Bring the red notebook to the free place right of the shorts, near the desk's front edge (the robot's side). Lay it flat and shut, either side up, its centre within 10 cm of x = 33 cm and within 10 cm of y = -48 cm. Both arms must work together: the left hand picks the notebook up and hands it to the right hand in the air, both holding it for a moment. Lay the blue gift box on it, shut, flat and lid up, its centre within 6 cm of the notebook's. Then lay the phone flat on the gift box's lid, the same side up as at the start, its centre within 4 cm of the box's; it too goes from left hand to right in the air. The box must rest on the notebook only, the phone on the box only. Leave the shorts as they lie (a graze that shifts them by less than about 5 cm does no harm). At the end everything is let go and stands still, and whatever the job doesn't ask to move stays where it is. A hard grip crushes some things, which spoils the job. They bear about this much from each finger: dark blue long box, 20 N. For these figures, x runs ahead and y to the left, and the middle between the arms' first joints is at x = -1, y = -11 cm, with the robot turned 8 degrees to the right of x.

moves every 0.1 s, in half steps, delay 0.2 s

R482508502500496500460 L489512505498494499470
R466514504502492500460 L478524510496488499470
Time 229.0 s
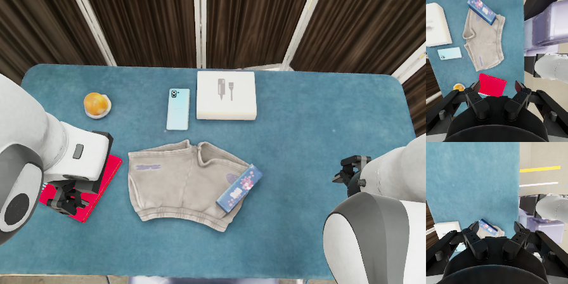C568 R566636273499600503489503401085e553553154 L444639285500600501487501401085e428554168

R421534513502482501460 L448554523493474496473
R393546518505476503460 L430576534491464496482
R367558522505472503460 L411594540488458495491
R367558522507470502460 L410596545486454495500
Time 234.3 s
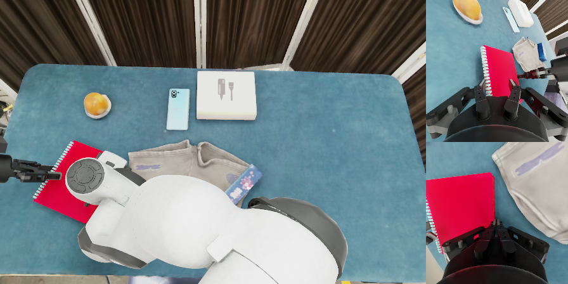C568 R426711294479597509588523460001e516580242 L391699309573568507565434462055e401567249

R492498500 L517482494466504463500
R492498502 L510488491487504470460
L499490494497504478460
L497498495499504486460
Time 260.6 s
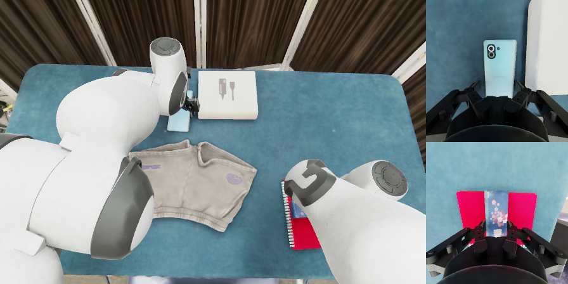C568 R585705283500600499506499400047e539556224 L476714364500600500600500494085e458583268

L508506498500500500466
L506506499500500500466
L504506499500500500469
L502504500500500500478
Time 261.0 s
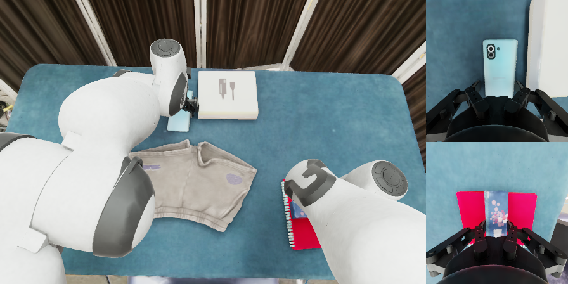C568 R585705283500600499506499400047e539556224 L477714364500600500600500494073e459584268

L498502499500500500481
L498500499500500500481
L498500499500500500481
hold
R500500500500500500538 L498490499
R500500500500500500538 L497478497
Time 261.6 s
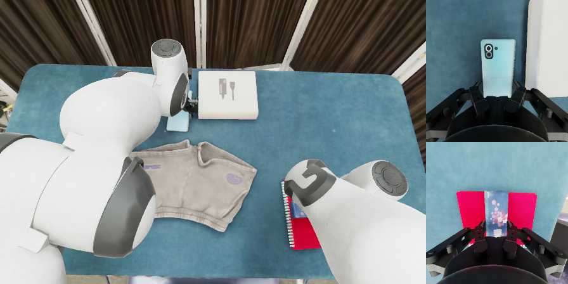C568 R585705283500600499506499400047e539556224 L477714364500600500600500494070e459584268

R500494500500500500535 L497450495
R500488500500500500526 L497424495
R498472500500500502518 L495414489500502500490
R496460499500500502509 L498420484500504500490
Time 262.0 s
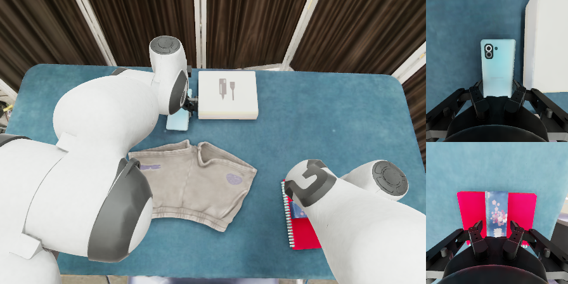C568 R585704283501600500506500400076e539555222 L477707363500600500600500494070e458580265

R484444502501500504500 L513436462502518500490
R474436502499500504500 L527444442505532497490
R455436509498502509500 L547460414508544492490
R442436516499502513500 L550472401510554489490
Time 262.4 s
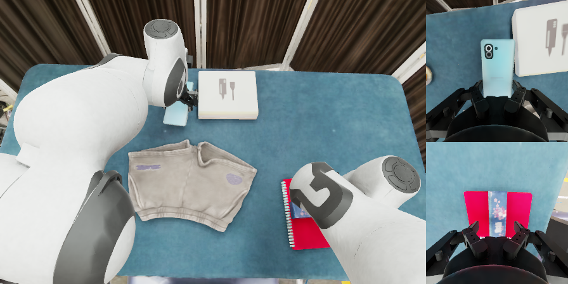C568 R583694283498600500506500400085e540551213 L481693357502600501598498481070e455570257

R429444521499502515500 L553480396510558489490
R427458522499502515500 L555478398510556489490
R427464520500502516500 L554480400512558489490
R428462524500502516500 L554484400512560489490
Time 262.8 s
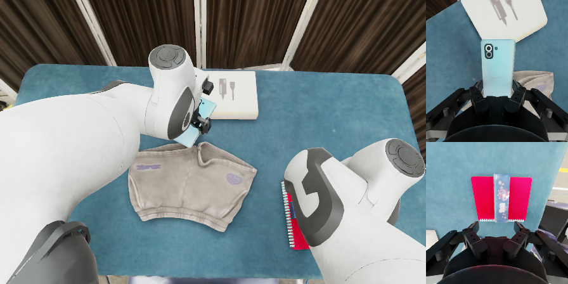C568 R569684287489599499505499400085e533550204 L493689336510599505582494443070e452559244

R425460522499502515500 L552488403509560487490
R425460522499502515500 L551490405509560487490
R423464521501502514500 L549492408511560487490
R423468521501502514500e502498483 L547496406511560487490
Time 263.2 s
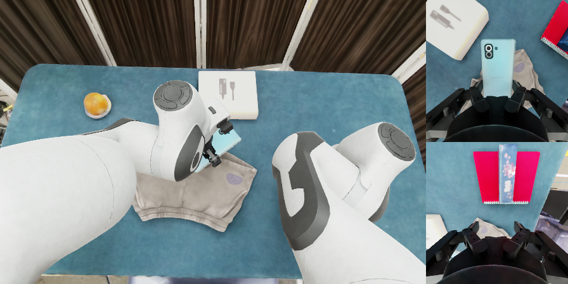C568 R554677291478598499503499400085e530551200 L505687316520598505548494413070e449553234

R424484517501502512500e507496488 L541496416510554489490
R425494512500502510500 L537492431508546490490
R442508508 L524492455505530495490
R452512508 L514494472503518495490
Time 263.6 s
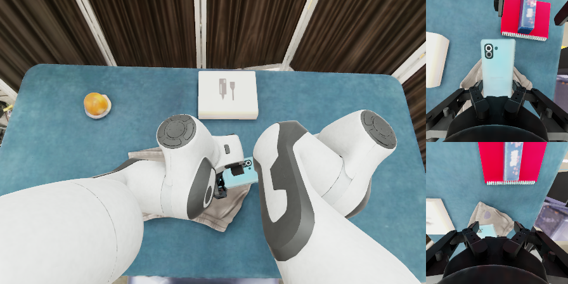C568 R538673294470595499502499400085e529551197 L514687298529596501510498400070e449550227

R468510506 L504496491501508498490
R481506505 L500496498
R493502504 L498496500
R495500503 L500494500
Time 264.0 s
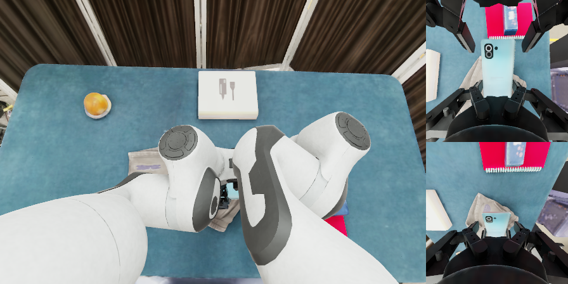C568 R532675294469595499502499400085e530551197 L516687294531595500502499400070e449550225

R497500505 L500494500
R499498504e507498502
R499498504
hold
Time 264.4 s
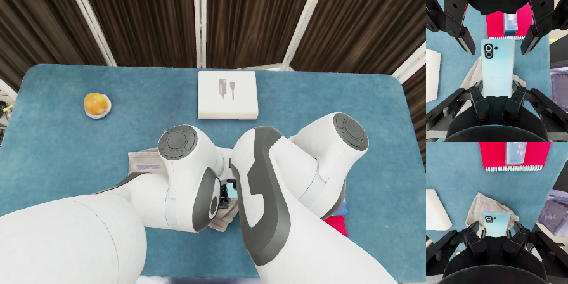C568 R531675294469595499501500400085e530550197 L516686294531595500502499400070e448550225

hold
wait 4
R496516499
R492530500
R490542500
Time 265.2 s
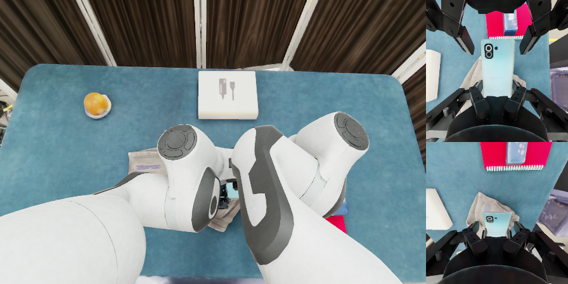C568 R531676295469595499502500400085e532550199 L516686294531595500502499400070e448550224

R494540501
R499524502499498502466
R500510500500498500466e524496513
R500498502500500500469
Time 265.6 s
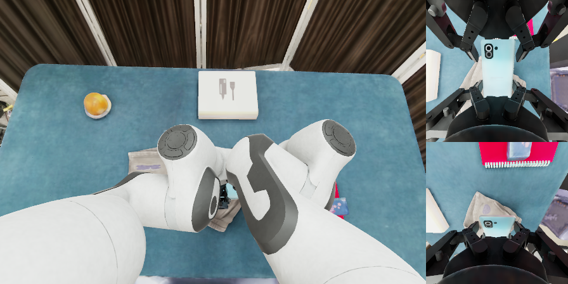C568 R529683294469595499502500400082e538549203 L516686294531595500502499400070e448550224

R498498500500500500479
R498500500500500500481
R499500502500500500481
R499500502500500500481
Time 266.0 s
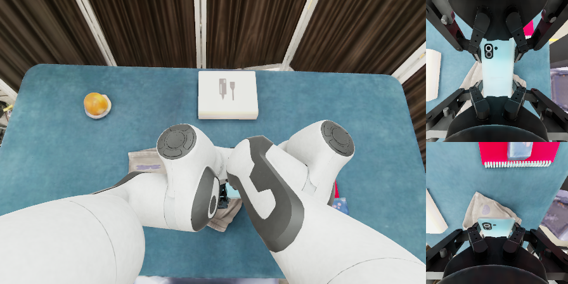C568 R529683294469595499502499400071e540549204 L515686294531595500502499400070e448550224

hold
hold
hold
L502500500502502500515
L502500500502502500515
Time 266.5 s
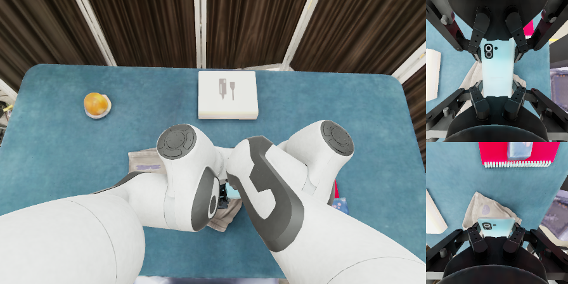C568 R529683294469595499503499400071e540549205 L515686294531595500502499400070e448550224

L502500500502502500515
L500500502500498500508
L490484502
L484466502
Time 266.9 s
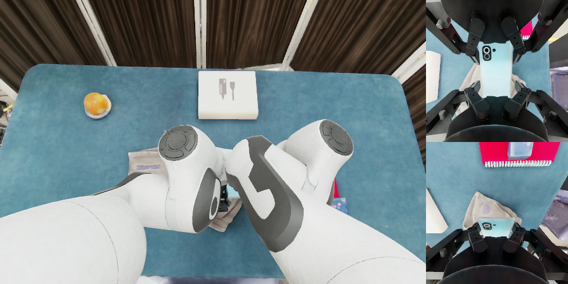C568 R529683295469595499502499400071e540549205 L516686294531595500501500400085e448549223

R516502496500500502490 L459438500499500504500
R532504494499500504490 L439424496498500509500
R575510486499498513490 L400422496498500517500
R602512479500498516490 L377428495499500523500
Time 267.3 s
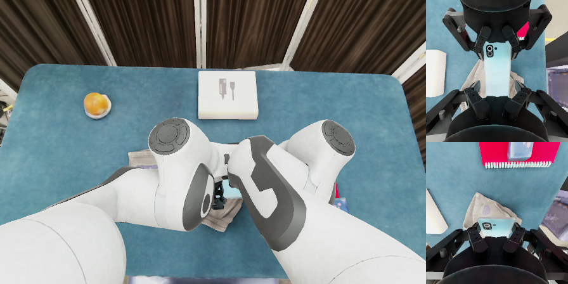C568 R532683294469595499502499400071e544548206 L509675294529596500502500400085e443547214

R630516474499498521490 L368440497500500527500
R630516474498496519490e622502518 L380444498500500525500
R629516479499496521490 L419462497500500516500
R633516478499496521490 L446476499498500511500
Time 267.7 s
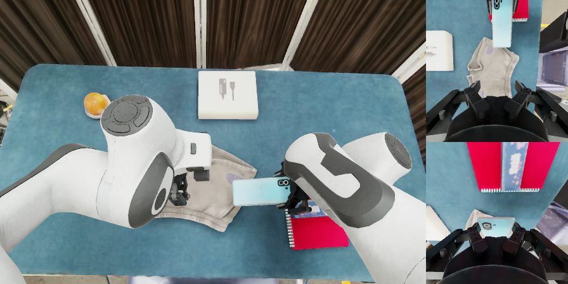C568 R556686289457590498504499400071e560549208 L485662294513599500501500400085e436546197

R628516477499496521490 L479494499
R625518480498496519490 L492498502
R593538485499498513490
R565558488498498509490
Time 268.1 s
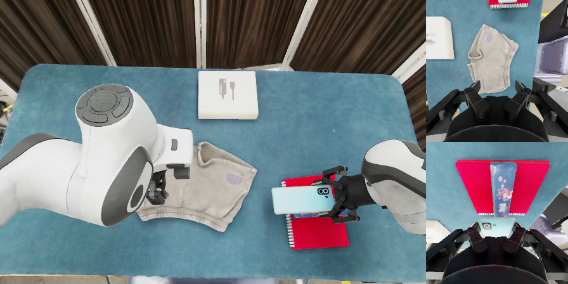C568 R583691285444583497505500400071e586554209 L478659293509600500502500400085e435546192

R528558495
R518544498
R509522502
R500514500
